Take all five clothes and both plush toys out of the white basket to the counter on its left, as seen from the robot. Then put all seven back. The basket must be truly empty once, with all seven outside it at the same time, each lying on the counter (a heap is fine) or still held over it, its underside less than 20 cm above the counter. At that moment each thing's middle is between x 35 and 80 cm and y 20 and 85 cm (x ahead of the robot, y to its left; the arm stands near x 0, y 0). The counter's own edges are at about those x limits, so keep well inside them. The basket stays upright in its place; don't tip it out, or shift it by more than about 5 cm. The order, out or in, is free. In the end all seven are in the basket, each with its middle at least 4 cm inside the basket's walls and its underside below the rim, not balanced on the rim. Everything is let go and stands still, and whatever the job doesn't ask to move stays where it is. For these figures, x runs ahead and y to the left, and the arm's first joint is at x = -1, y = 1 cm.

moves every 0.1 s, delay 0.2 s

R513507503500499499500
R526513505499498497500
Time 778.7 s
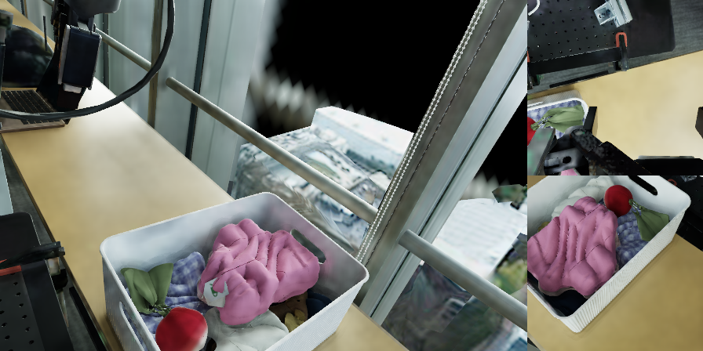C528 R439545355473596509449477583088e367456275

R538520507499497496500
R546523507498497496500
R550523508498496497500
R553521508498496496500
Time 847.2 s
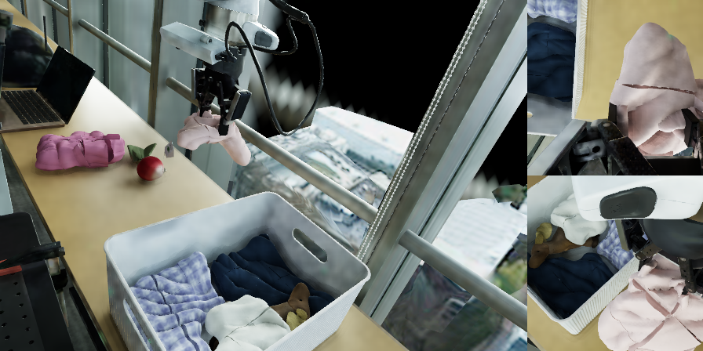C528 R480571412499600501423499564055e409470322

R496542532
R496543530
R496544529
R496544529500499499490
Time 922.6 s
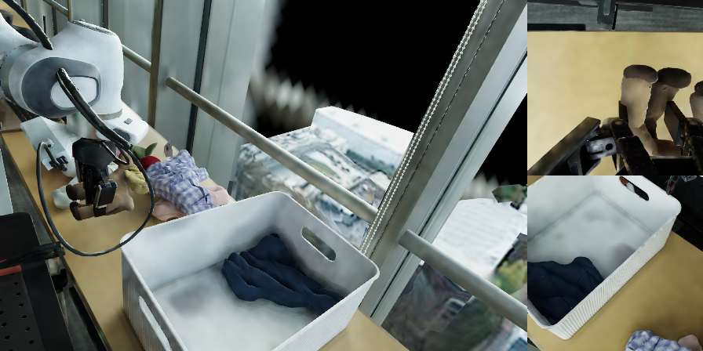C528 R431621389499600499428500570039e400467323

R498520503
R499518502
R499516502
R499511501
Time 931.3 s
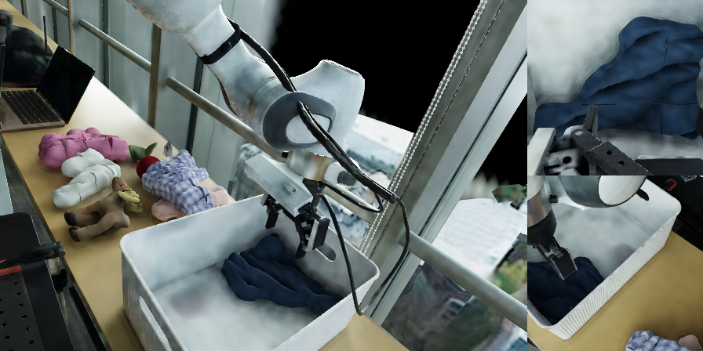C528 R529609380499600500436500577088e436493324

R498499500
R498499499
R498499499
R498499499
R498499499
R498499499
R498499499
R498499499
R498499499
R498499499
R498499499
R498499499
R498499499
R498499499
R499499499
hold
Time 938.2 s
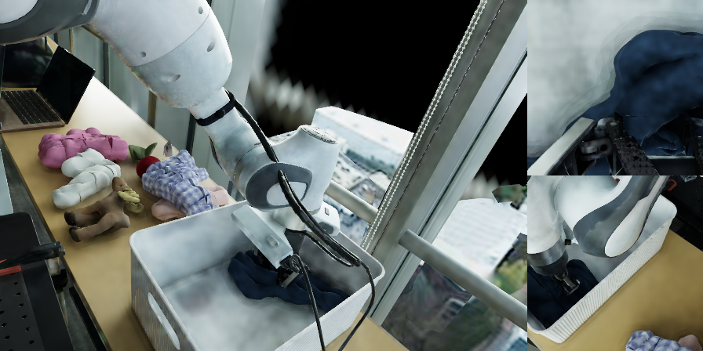C528 R529636381500600500435500576046e442508328

R498500499
R498500500
R498501500
hold
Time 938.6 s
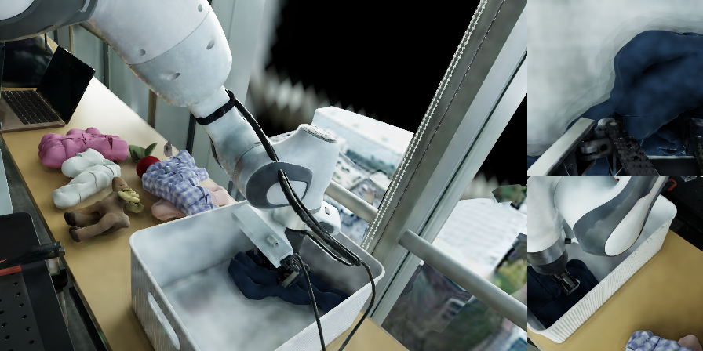C528 R529635380500600500435500576046e442507328

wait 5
R499477501
R499454501
R499432500
R496420499
R493415497
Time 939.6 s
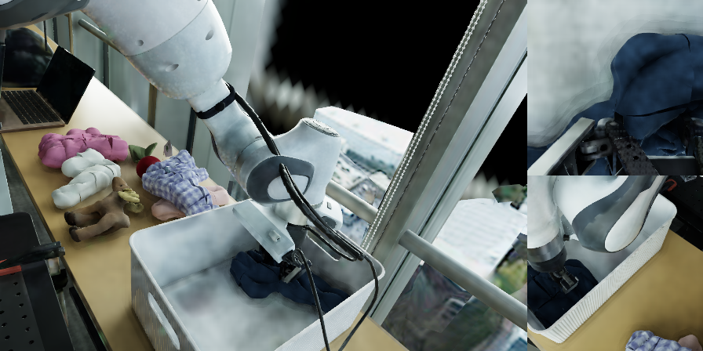C528 R530628381502600501435500576046e440503327

R492417496
R492420495
R493422494497500502490
R494423494497500502490
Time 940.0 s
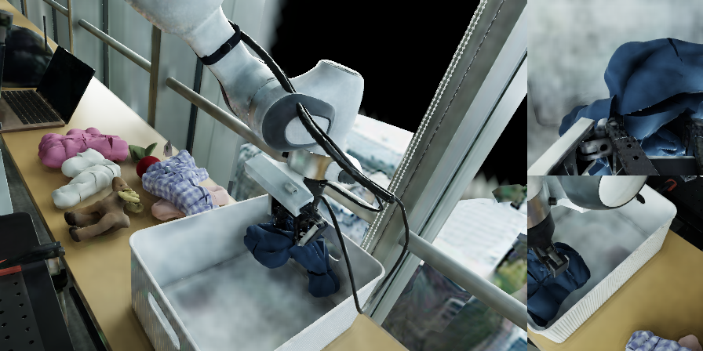C528 R530603382501600502435499576046e435491323

R495423494
R496423497
R497422499
R490430505
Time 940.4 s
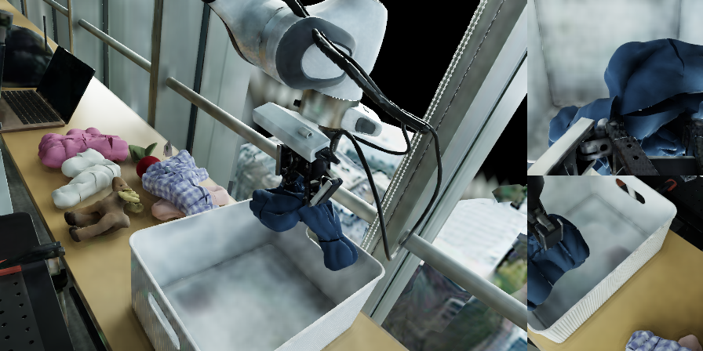C528 R528580381500600502435498576046e429482320

R484438510
R487460508497501500490
R493478504497502500490
R500492499496502500490
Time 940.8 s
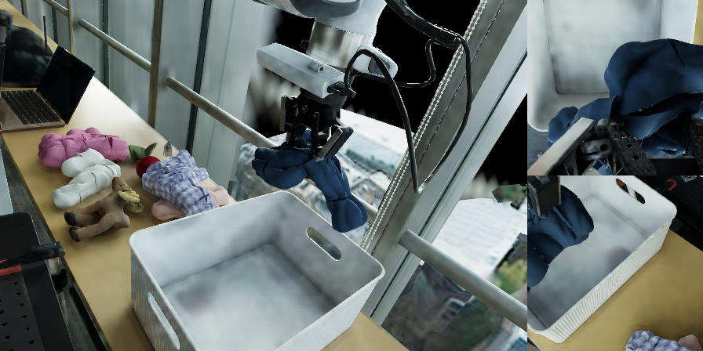C528 R523561384500600503433498575046e424477318

R503498496496503500490
R504499495496503500490
R505499496496503500490
R505499497497502499490
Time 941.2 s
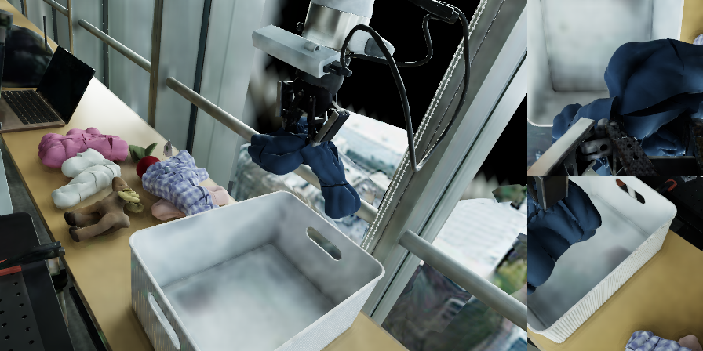C528 R522559385499600503433498575046e423475317

R506498499497501499490
R505499501
R504500501
R503501501
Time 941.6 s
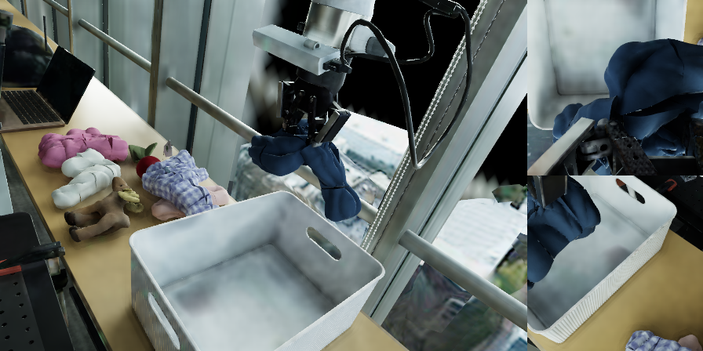C528 R522559384500600500435500576046e423476318

R502501501
hold
hold
hold
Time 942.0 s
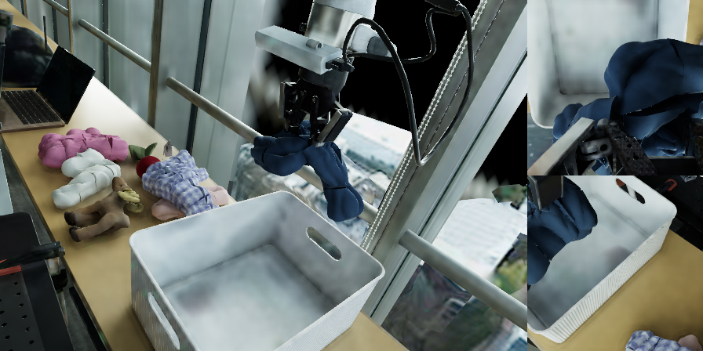C528 R523559384500600499435501576046e424477319

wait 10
R486497505
R473494512
R461493517
R453493518
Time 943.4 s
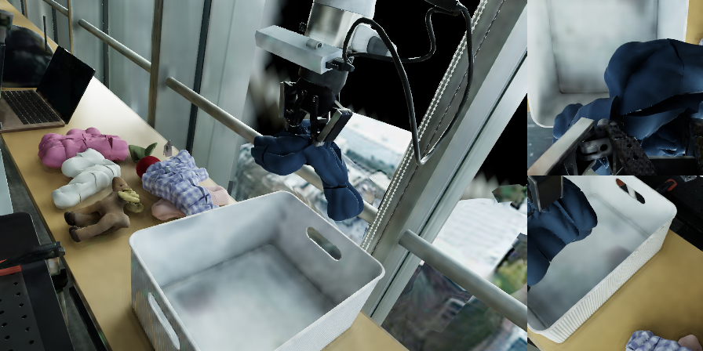C528 R522559385500600499434500575046e422476319

R450495517
R450497515
R452499515
R453500516
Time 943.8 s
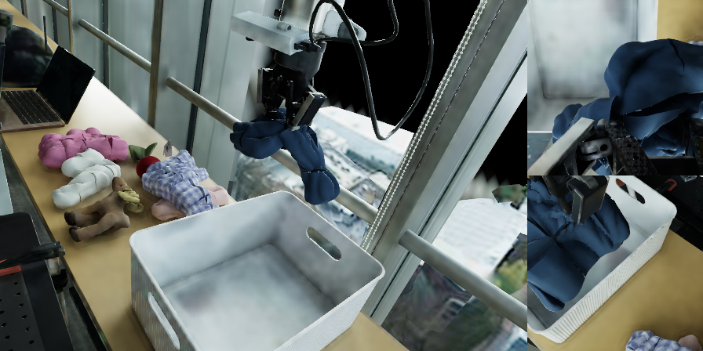C528 R509557392498600498434500575046e417472319

R454501516502501498490
R454502517502501498490
R454502517502501497490
R455502517502501497490
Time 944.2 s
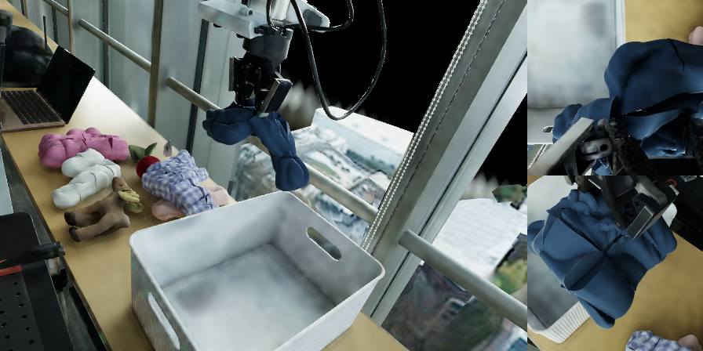C528 R495556398498600498434500575046e411468317

R455501517502501497490
R455501516502501498490
R455502516502501498490
R456503517502501498490
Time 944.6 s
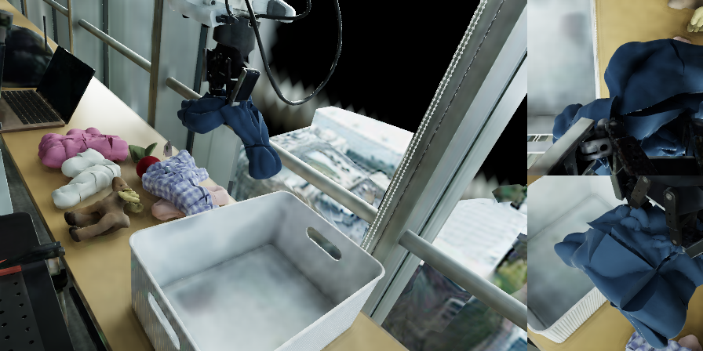C528 R482557403498600498434500575046e405466316

R456506517502501497490
R457509517502501497490
R458514517502501497490
R459517516502501498490
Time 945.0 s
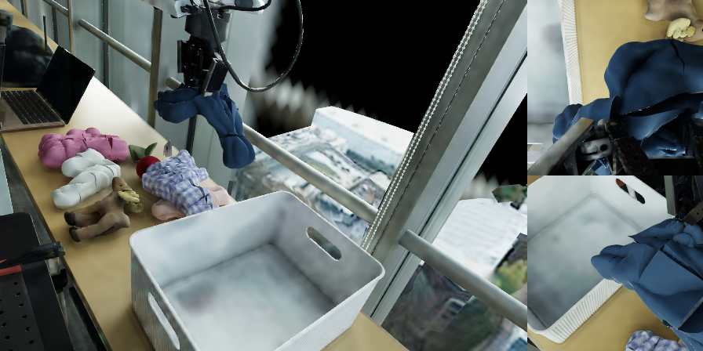C528 R469557409498600498434500575046e401464316

R461521515502501498490
R463524514502501498490
R465528514503501498490
R466530514503501498490
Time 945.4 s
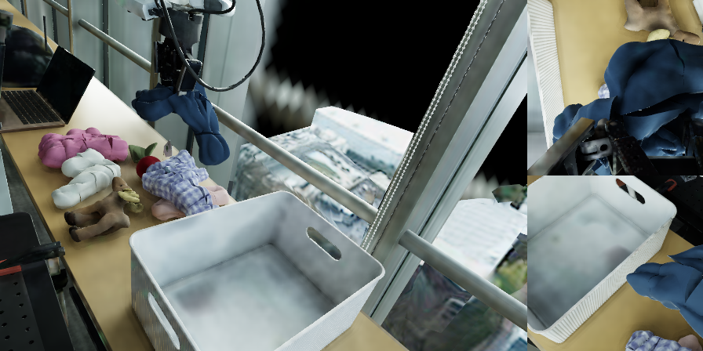C528 R456563414498600498434500575046e398463316

R469534513502501498490
R472537512502501498490
R481529509
R487530508
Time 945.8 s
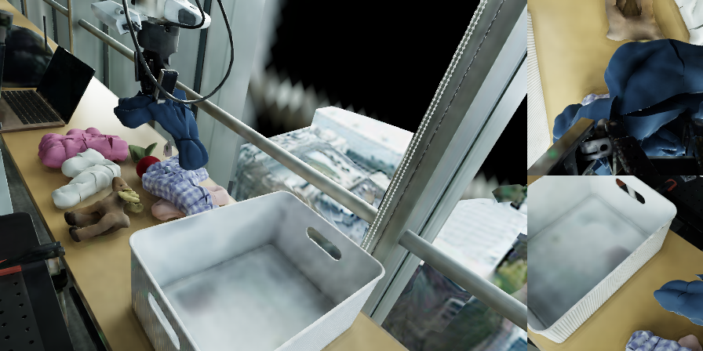C528 R446571417499600498434500575046e397464318

R491529507
R492529507
R493523506
R494520505
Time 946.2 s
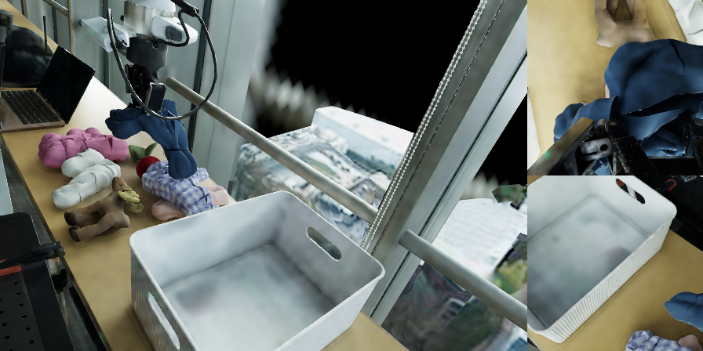C528 R443579419499600498434500575046e397465320

R495518505
R496517504
R496516504
R496515504
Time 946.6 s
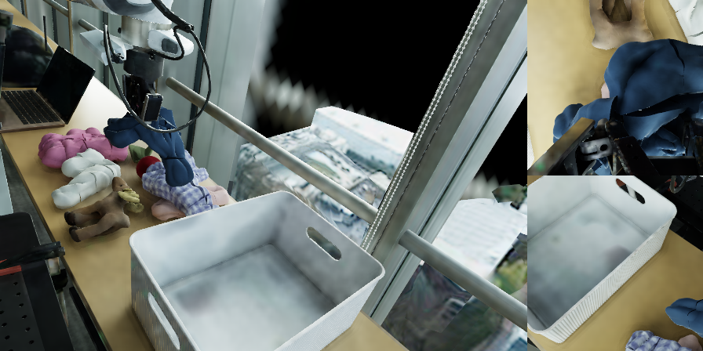C528 R442584419499600498434501575046e398466322

R496514504
R497514504
R497514503
R497511503
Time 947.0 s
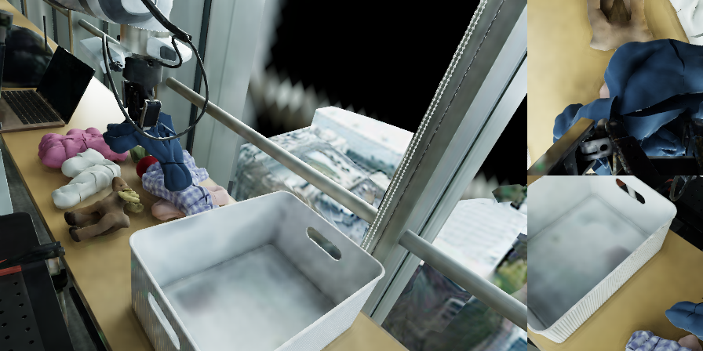C528 R441587420499600498434501575046e399467323

R497508503
R497505503
R497504503
R497503501
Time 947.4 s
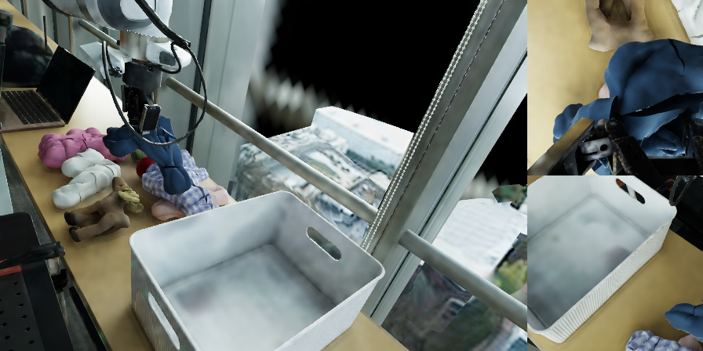C528 R441589420499600499434500575046e399467324

R498502500
hold
hold
R501499499
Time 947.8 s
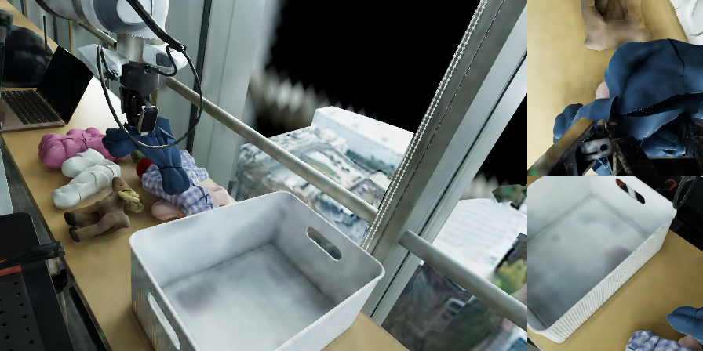C528 R440590421500600500435500576046e399467324

R501498499
R501498499
R501499499
R501499499
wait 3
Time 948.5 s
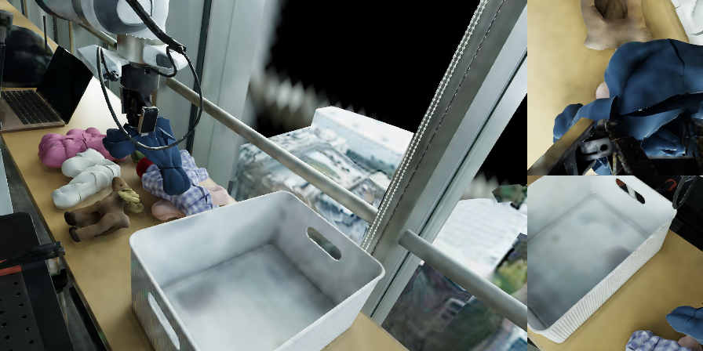C528 R441590420500600500435500576046e399467324

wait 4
R503476497
R506453496
R513434490
R519423487
R526430483
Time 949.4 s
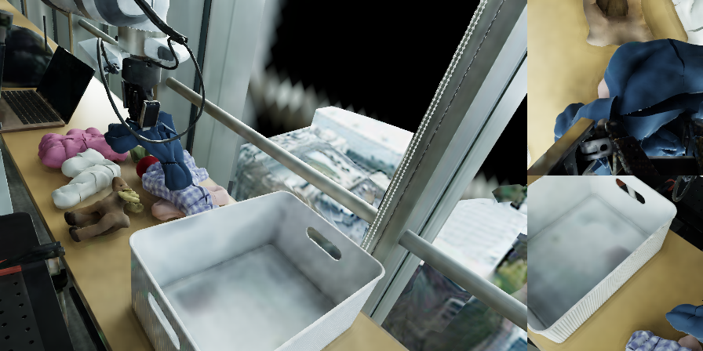C528 R443582420501600501436500576046e397465320

R531441481499498502490
R533459481499498503490
R534472482499498504490
R535483483499498504490
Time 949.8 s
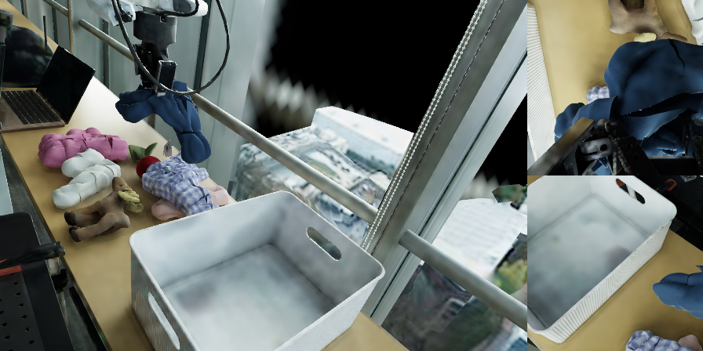C528 R452562414504600501435502576046e395461313

R535489483499498505490
R536493484500498505490
R536495484500498505490
R537498486500498505490
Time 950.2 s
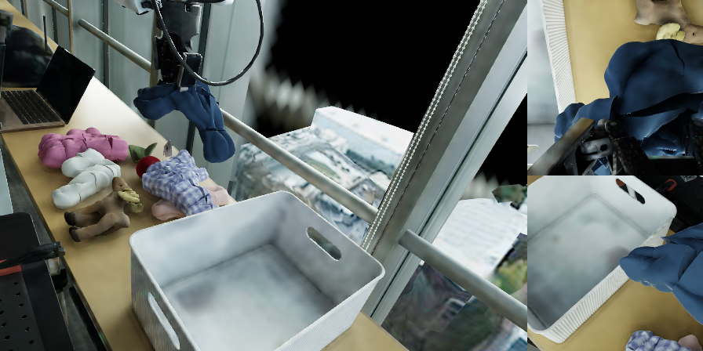C528 R464557407504600500435503576046e396461310

R538500487500498505490
R538501488500498505490
R539502489500498505490
R540502489501497505490
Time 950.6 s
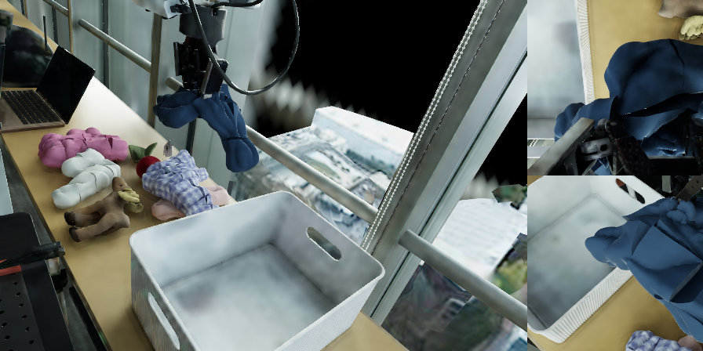C528 R476556399504600500435503576046e399461310

R540502489501497505490
R541502489501498505490
R541501489501498505490
R541501489501498505490
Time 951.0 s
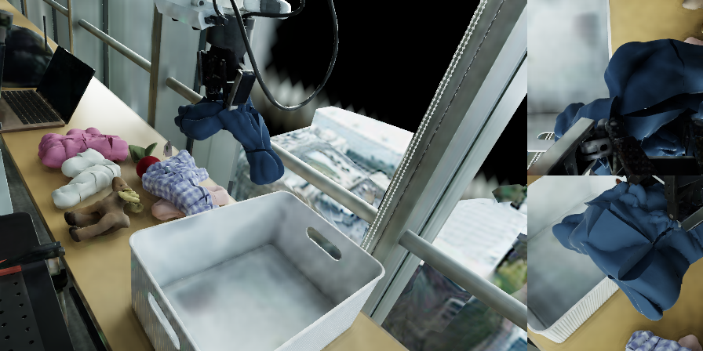C528 R489556393504600499434503575046e403463310

R541502489501498504490
R542502490501498504490
R542503490501497504490
R542504490501497505490
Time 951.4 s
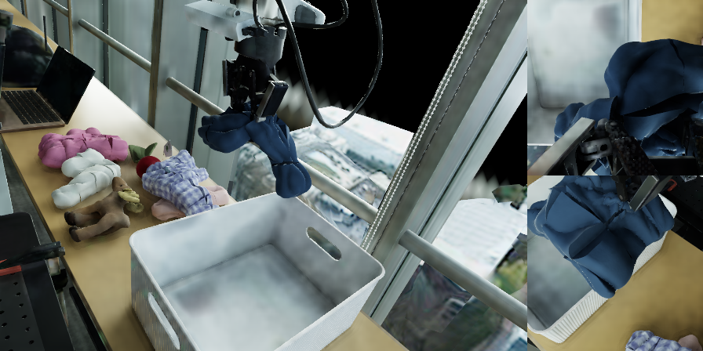C528 R501556386504600499434503575045e408465311

R543506490501497505490
R542512491501498504490
R541518492501498504490
R533529496501498504490
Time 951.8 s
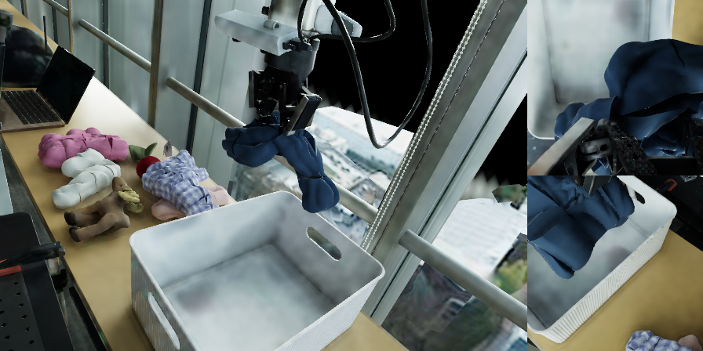C528 R515557379503600499434503575045e415469313

R527537500502497504490
R519544505502497503490
R516547509502498502490
R512549511503498501490
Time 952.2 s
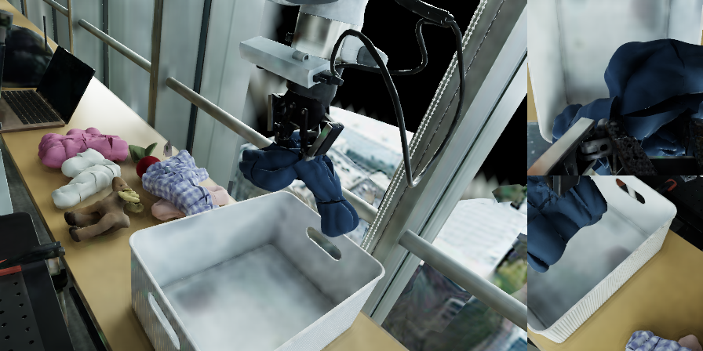C528 R520566375501600498433502574045e420473315

R509550511503498501490
R506551509503498501490
R504551508503499501490
R504551507503499501490
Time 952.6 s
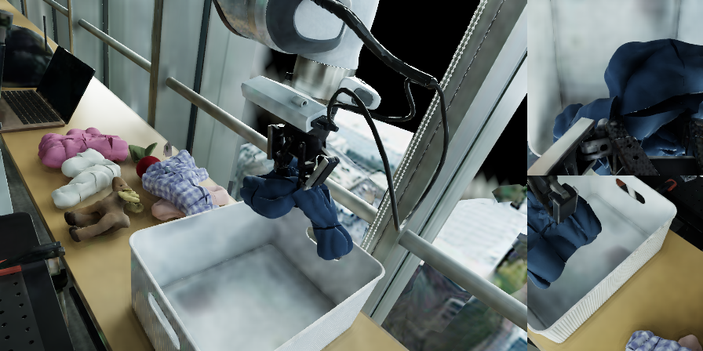C528 R523579376501600498433502574045e425477317

R503551507
R503551507
R503551507
R503552507
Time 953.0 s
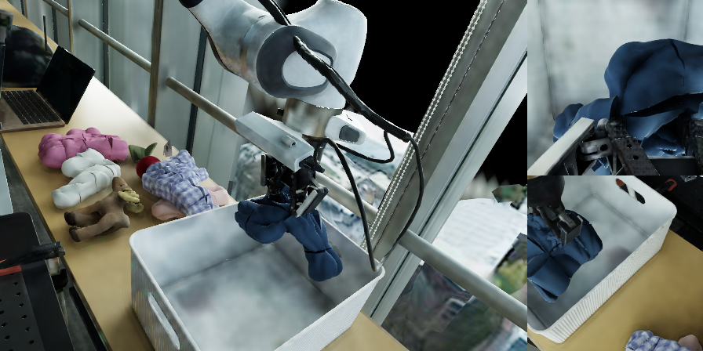C528 R523593376501600498433502574045e428481320

R503552507
R503552506
R503549506
R503538507
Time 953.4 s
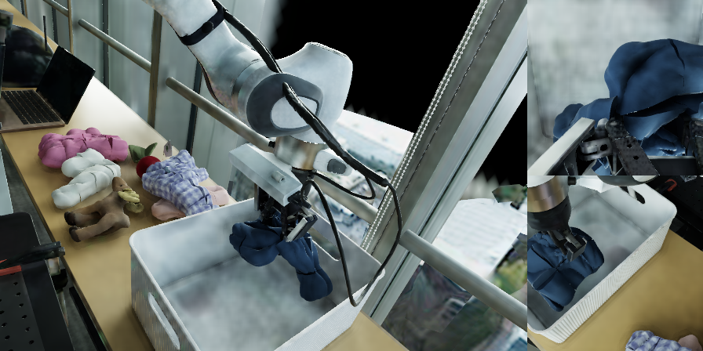C528 R523607376501600498433502574045e431486322

R504533507
R504527507
R504525508
R504523508
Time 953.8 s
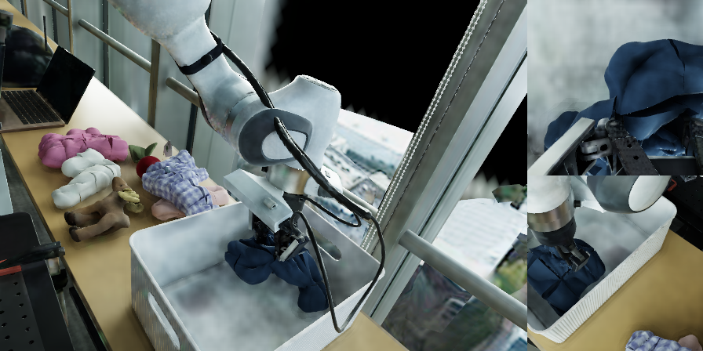C528 R522617376501600498433502574045e434491324

R505522508
R505517508
R505516508
R506515508
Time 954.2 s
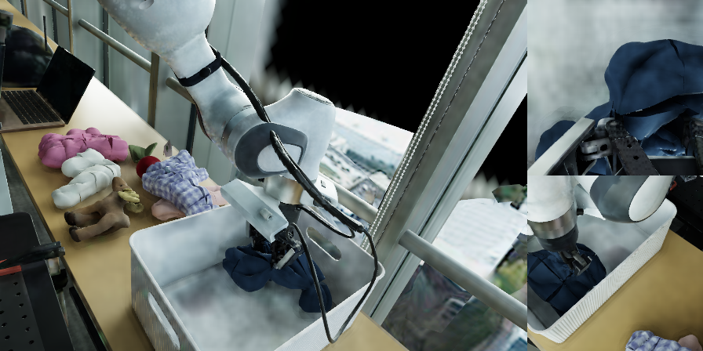C528 R522622376501600498433502574045e435493325

R506516509
R506517509
R506516509
R506514508502499501540
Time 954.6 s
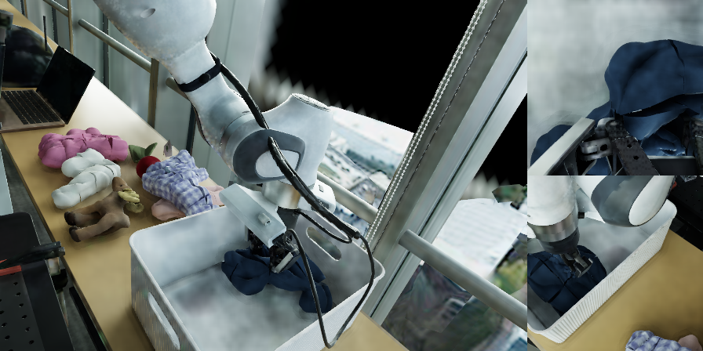C528 R522624376501600498433502574045e436494325

R507511508502499501540
R507509508502499501540
R506508508502499501540
R505509508502499501532
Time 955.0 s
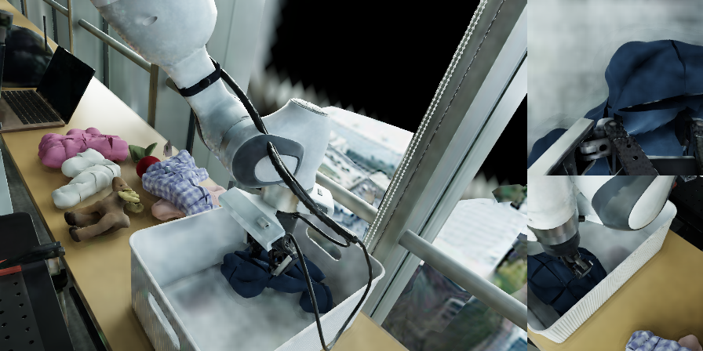C528 R522625376501600498433502574056e436495326

R504509506502499501522
R503507504501499501513
R502504502
hold
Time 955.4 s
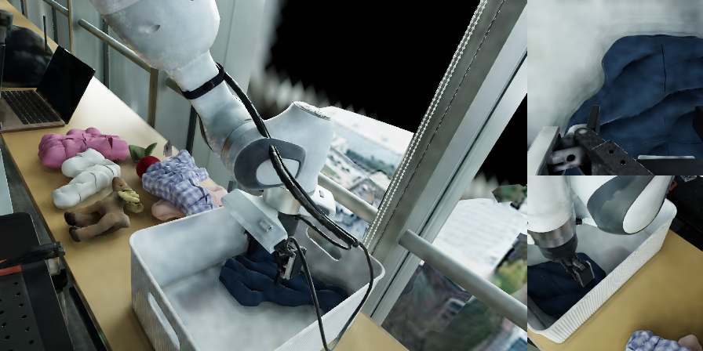C528 R523627378500600500432500573088e437497326

hold
R499498498
R498498498
R498498497
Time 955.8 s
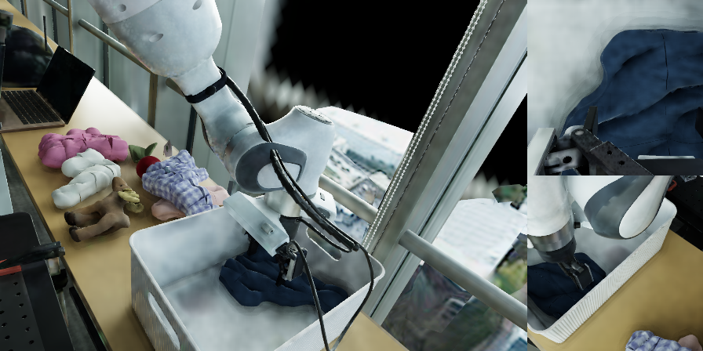C528 R524628379500600501432500573088e438498327

R498498498
R497498498
R497498498
R498498498
R498498498
R498498499
R498498499
R498498500
R498499500
R498499499
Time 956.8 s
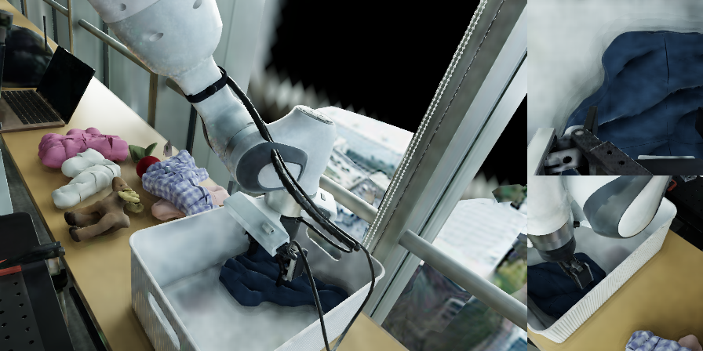C528 R524627378499600500432500573088e438498327

R498500499
R498500499
hold
hold
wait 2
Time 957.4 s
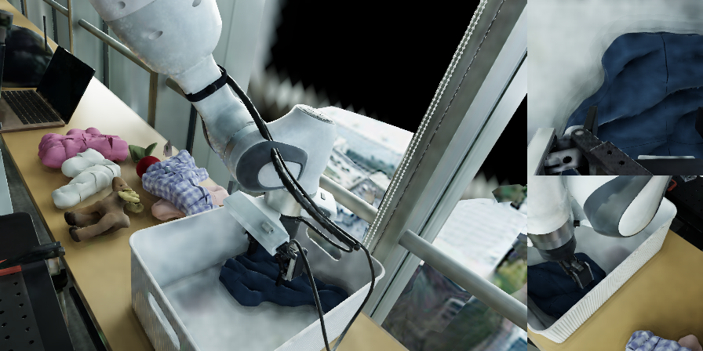C528 R523627378499600500432499573088e438498326

hold
hold
R500477500
R499453499
R491444488
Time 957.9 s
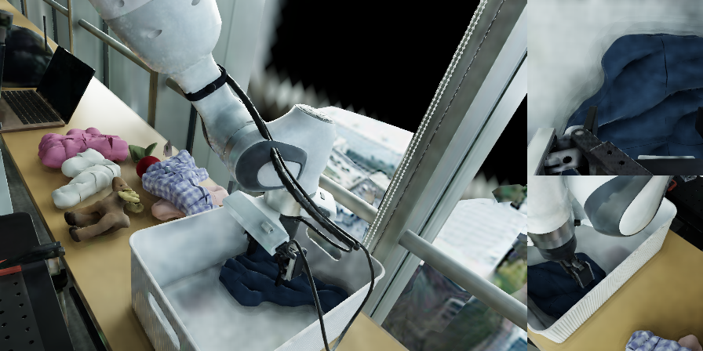C528 R523626378499600500432499573088e437496326

R482443477
R472461466
R466477460
R464490458
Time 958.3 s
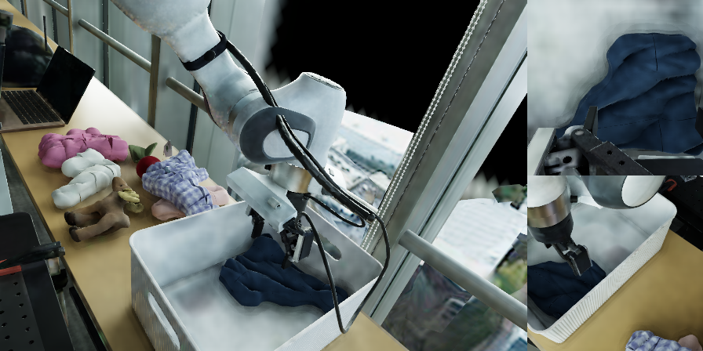C528 R522611374500600501432500573088e432487322

R465496459
R467498461
R468498462
R469498463501499497500
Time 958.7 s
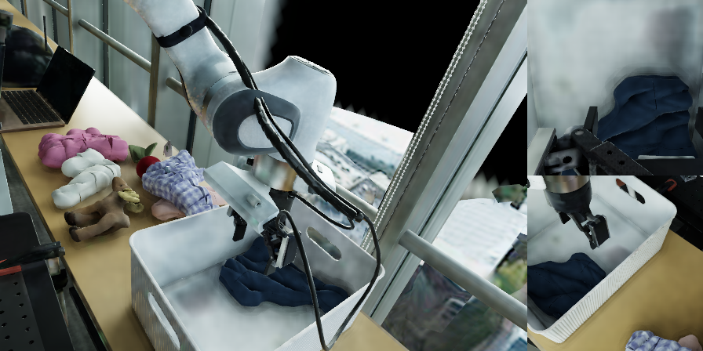C528 R511608362498600499432499573088e425477317

R469497463501498497500
R470496463501498497500
R470496463501499497500
R471496463501499497500
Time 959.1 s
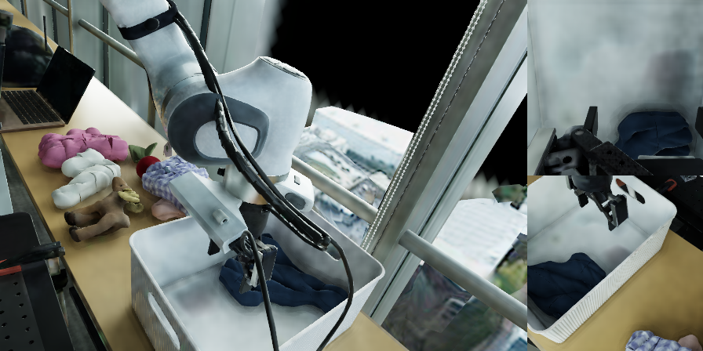C528 R502609351497600499431499573088e420471311

R471496463501499497500
R475495467501499497500
R479495470501499497500
R484495477501498497500
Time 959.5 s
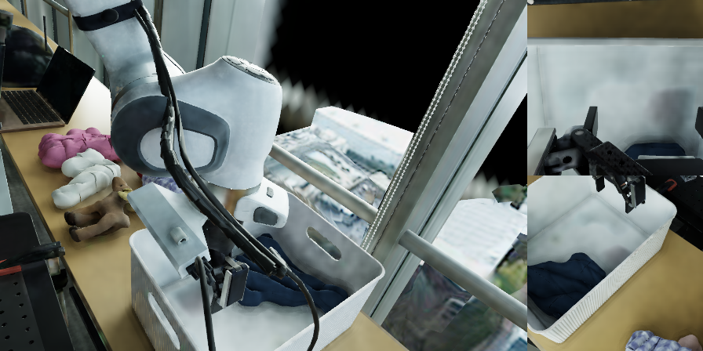C528 R492609340497600499432498573088e414466306

R488495483500498496500
R491496487500499496500
R492496489500499496500
R493497488500499497500
